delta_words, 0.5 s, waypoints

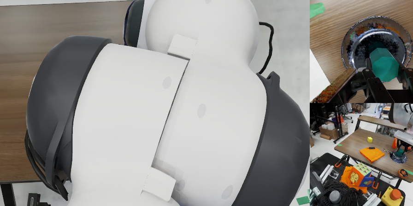R 95 882 523, 0 100 1, -95 0 30, 38. Camera 930, 0 88 47, 100 0 0

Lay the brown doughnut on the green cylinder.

R left 1 near 2 tipaway 0 open 42
